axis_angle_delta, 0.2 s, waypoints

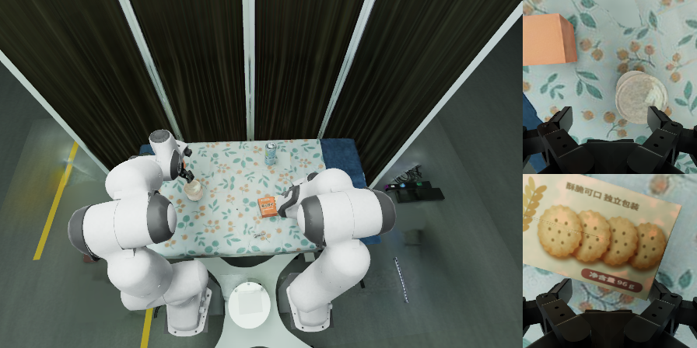R 343 -250 30, 0 2 -100, 43 -90 -2, 85. L 478 307 135, 2 2 -100, -41 -91 -3, 85. Camera -106 -23 1238, 47 -3 -88, -3 -100 2

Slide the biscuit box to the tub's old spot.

right position: 1.3 0.9 -0.6; rotation: -0.96 -0.10 0.26 1.2
left position: 0.7 3.0 1.5; rotation: -0.33 0.28 0.90 4.8
